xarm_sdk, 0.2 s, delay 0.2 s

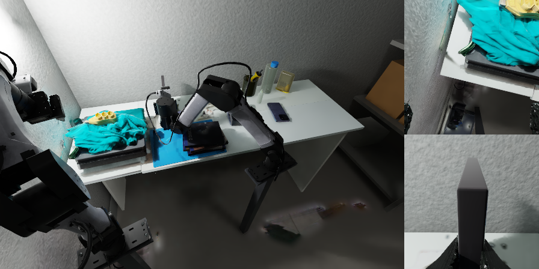R 505 -53 121, 95 -30 0, -30 -95 1, 14. L 275 357 314, 48 1 -88, 1 -100 -1, 94. Camera -275 158 669, 62 -33 -72, -47 -88 0
right.set_servo_cartesian([505.5, -53.4, 120.9, 83.6, -89.2, 78.7])
right.set_gripper_position(125)
left.set_servo_cartesian([275.2, 357.2, 314.3, -179.6, -28.6, 0.3])
left.set_gripper_position(850)

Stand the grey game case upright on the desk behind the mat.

right.set_servo_cartesian([512.5, -38.5, 118.8, -42.7, -89.5, 209.2])
right.set_gripper_position(0)
left.set_servo_cartesian([275.1, 357.2, 314.4, -179.6, -28.6, 0.3])
